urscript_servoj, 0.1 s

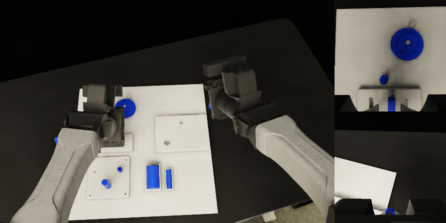R joints 3 100 67 -11 1 2, 451 -228 86, 73 2 -68, 2 -100 -1, 13. L joints -23 128 104 -44 -5 -7, 448 67 33, 39 -8 -92, -25 -97 -3, 37. Camera 146 -5 777, 42 -12 -90, -29 -96 0
servoj([0.0517, 1.7467, 1.1747, -0.1840, 0.0145, 0.0322]) # right
rq_move(211) # right
servoj([-0.4028, 2.2263, 1.8181, -0.7643, -0.0869, -0.1283]) # left
rq_move(127) # left

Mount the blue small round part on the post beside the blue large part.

servoj([0.1991, 1.8940, 1.3472, -0.1426, 0.0522, 0.0694]) # right
rq_move(255) # right
servoj([-0.4007, 2.1923, 1.9774, -0.9459, -0.0722, -0.1315]) # left
rq_move(155) # left
